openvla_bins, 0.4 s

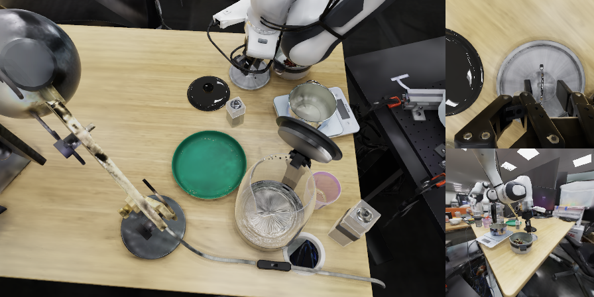R 79 -230 955, -10 32 94, 80 -54 27, 37. Camera 772, 0 -46 -89

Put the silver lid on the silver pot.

128 128 128 128 128 128 106
